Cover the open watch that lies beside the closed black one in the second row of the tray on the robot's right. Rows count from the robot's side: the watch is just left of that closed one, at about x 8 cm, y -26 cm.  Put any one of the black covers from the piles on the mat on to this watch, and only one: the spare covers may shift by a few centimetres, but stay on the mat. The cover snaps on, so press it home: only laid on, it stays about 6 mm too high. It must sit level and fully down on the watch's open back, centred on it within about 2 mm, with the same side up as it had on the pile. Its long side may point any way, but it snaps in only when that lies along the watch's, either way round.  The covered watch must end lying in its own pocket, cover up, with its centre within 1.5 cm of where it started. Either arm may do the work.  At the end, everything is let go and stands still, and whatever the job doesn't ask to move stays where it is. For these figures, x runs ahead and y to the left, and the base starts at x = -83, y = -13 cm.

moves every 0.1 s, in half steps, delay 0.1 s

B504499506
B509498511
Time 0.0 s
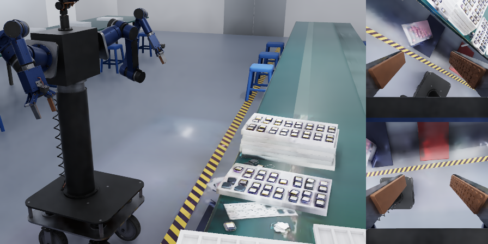C519 R374622613528596492459504409076 L475623856547586481517470406076 E500539

B513497516
B516496519
B517496520
B517496521
B517496521
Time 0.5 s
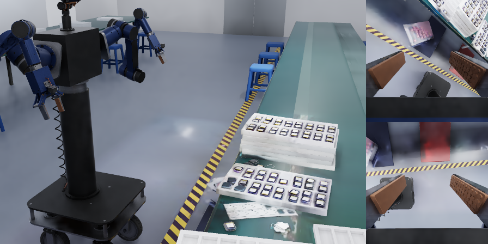C519 R383621611529596493462504407076 L475623858547586483521470407076 E500539

B517496521
B517496521
B517496521
B517496521
B517495521
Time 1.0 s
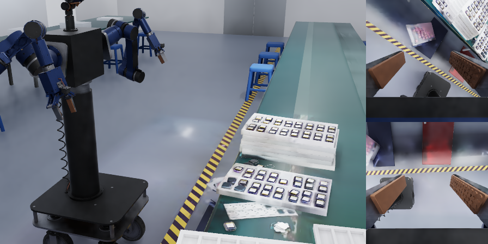C519 R395621609529596494467504406076 L474623860548586485525470408076 E500539

B516495521
B516495521
B516496521
B517496521
B517496521
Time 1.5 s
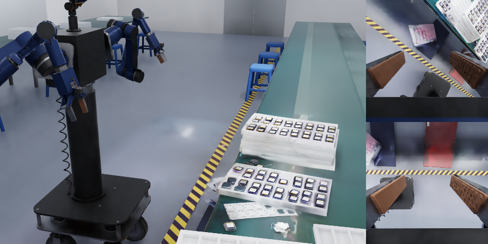C519 R408621607529596496472504404076 L474623862549586488530470409076 E500539

B517496520
B517495521
B517495521
B517495521
B517496521
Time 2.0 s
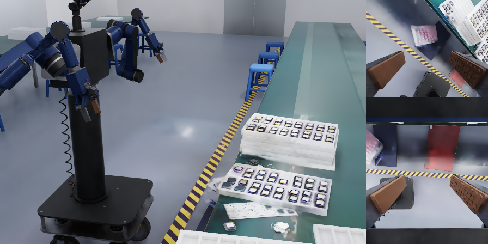C519 R420621606529596497477504403076 L473623864549586490535470411076 E500539

B517496521
B516496521
B516496521
B516496521
B517496521
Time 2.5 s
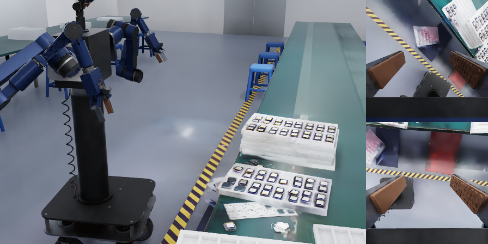C519 R433621606529596499482504402076 L472623866550586493539470413076 E500539

B517496521
B517496520
B517496521
B517496521
B517496521
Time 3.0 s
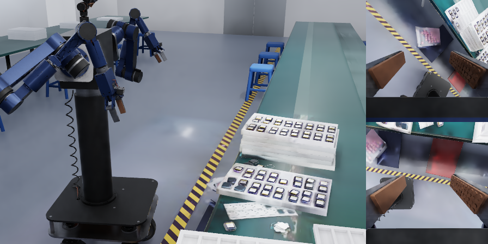C519 R445621606529596500487504401076 L471623868550586495543470415076 E500539

B517496521
B517497521
B517497521
B517497521
B517497521
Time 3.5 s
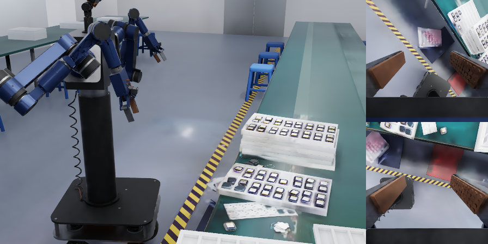C519 R457621607529596502492504400076 L470623870550586498548470417076 E500539

B517497521
B517497521
B517497521
B517497521
B517498521
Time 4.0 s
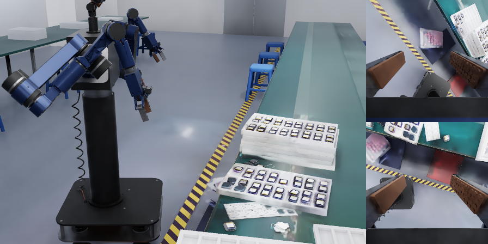C519 R470621609529596503497504400076 L469623872550586501552470420076 E500539

B517498520
B517497521
B517497521
B518497521
B518497521
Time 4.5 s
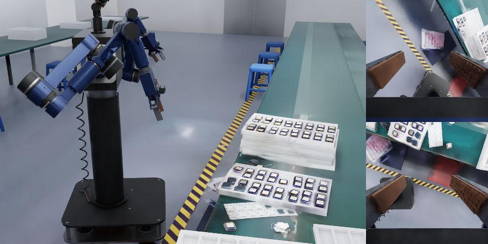C519 R482621611529596505502504400076 L468623874550586503556470423076 E500539

B518497521
B517497521
B517497521
B517497521
B517497521
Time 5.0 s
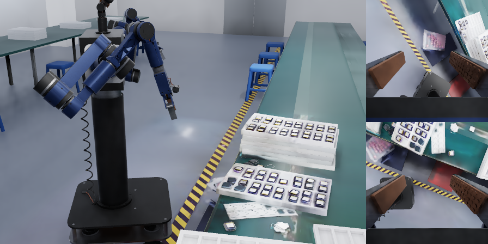C519 R494621614529596506507504400076 L467623876550586506560470426076 E500539

B517497521
B517497520
B517497520
B517497520
B517497521
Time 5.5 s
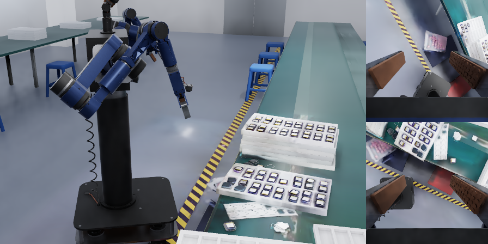C519 R506621617528596508512504401076 L465623877550586508564470429076 E500539

B517497521
B517497521
B518497521
B518497521
B518497521
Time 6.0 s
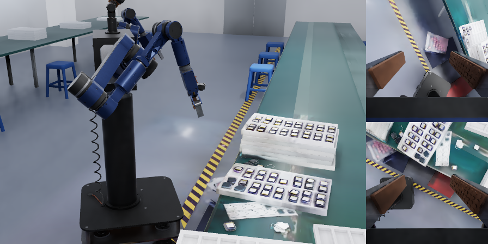C519 R518621621528596509517504402076 L464623879549586511567470432076 E500539

B517497521
B517497521
B517497521
B517497521
B517497521
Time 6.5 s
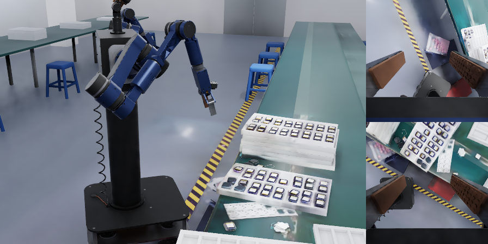C519 R529621626527596511522504403076 L462623880548586513570470436076 E500539

B517497521
B517497521
B517497521
B517497521
B517497521
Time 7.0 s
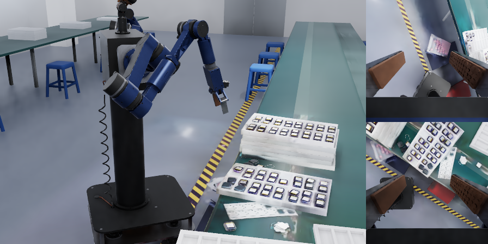C519 R540621631527596512527504404076 L460623882548586516574470439076 E500539

B513497515
B509498509
B505499505
hold
hold
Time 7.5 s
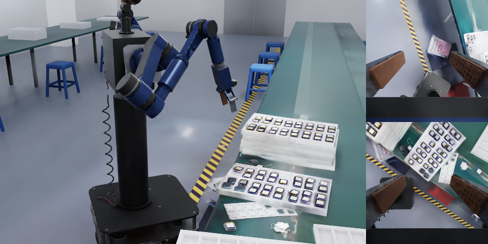C519 R548621635526596513530504405076 L459623883547586517576470442076 E500539

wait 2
R502502505501508503485
R507504511503516503485
R518516534505528508489
R528528557506540513500
R539546576505552517500
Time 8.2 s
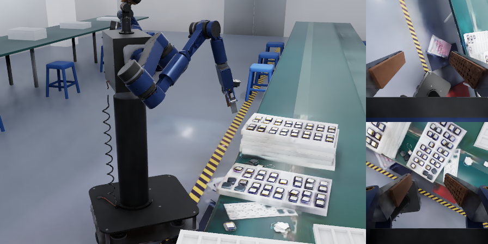C519 R551623641525596513512510401059 L459623883547586517576470442076 E500539

R547560593507560517500
R546572597506564519500
R546580602505570521500
R543586598503574520500
R542590596501576520500
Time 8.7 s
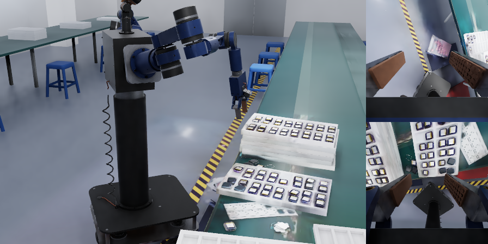C519 R566640667516598508445515418059 L460623883547586517576470442076 E500539

R538596595500572517500
R538602590501572515500
R536608583499566515500
R533610578498560512500
R529616572498550510500
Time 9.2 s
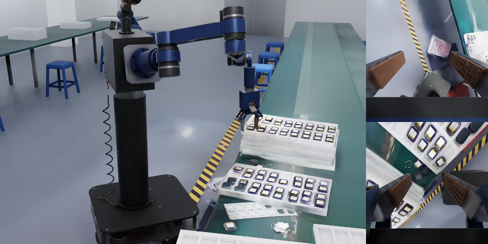C519 R578667691505600502403505476059 L459623883547586517576470442076 E500539

R527624565497542508500
R522618551498526506500
R515614540499512504500
R508590524497506501500
R503568514
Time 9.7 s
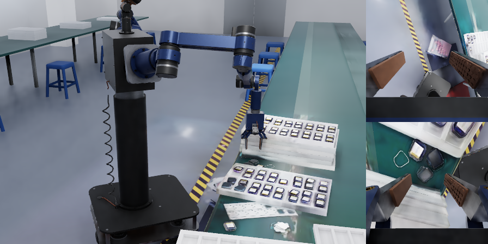C519 R586697706500600500400500504059 L459623883547586517576470442076 E500539

R499540508
R499518504
R499506502
hold
hold
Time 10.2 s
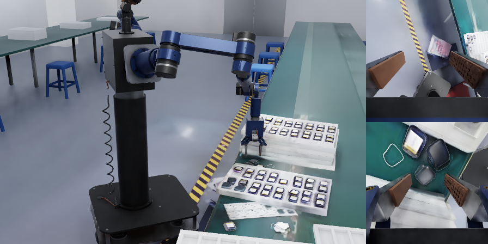C519 R587705707500600500400500505059 L459623883547586517576470442076 E500539

hold
R505512504
R509524510
R505528508500502500500
R502528505
R501524503
R500520500
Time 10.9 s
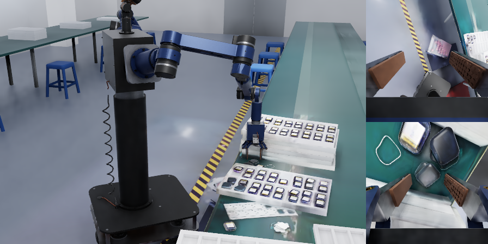C519 R588711709500600500400500506059 L459623883547586517576470442076 E500539

R498512499
R497506501
R500502500500500500495
R500500500500500500495
R500500500500500500493
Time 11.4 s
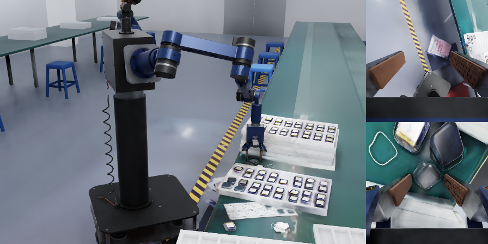C519 R588713709500600500400500506057 L459623883547586517576470442076 E500539

R500500500500500500493
R500502500500500500493
R500500500500500500493
R500500500500500500493
R500500500500500500493
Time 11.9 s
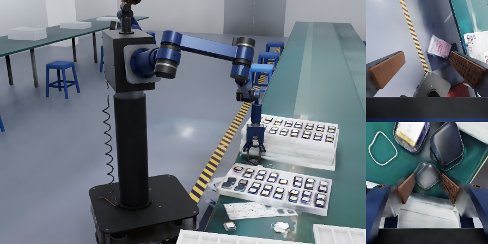C519 R588713709500600500400500506048 L459623883547586517576470442076 E500539

R500500500500500500495
R500500500500500500506
hold
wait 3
R500492500
R500482500
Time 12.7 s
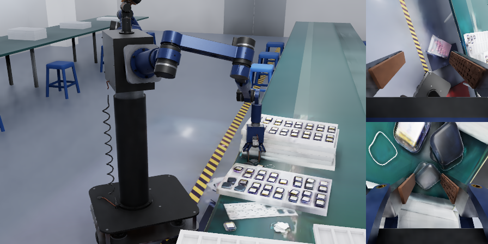C519 R588713709500600500400500506048 L459623883547586517576470442076 E500539

R492454482500498500500
R485430465500496500500
R475440434500488500500
R467456409500482500500
R460472398500478500500
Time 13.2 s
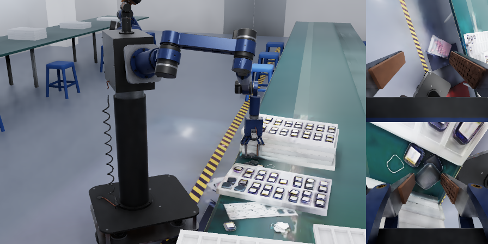C519 R583700699500600500400500498048 L459623883547586517576470442076 E500539

R459484396500474500500
R460494394500474500500
R459500391500472500500
R459508389500472500500
R460516392498476499500
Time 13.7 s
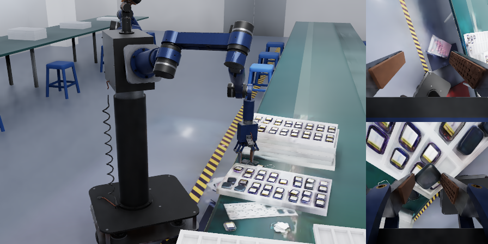C519 R571698671500600501404500471048 L459623883547586517576470442076 E500539

R470524408498482499500
R478532426499484502500
R489524454497490501500
R497516480
R499508496
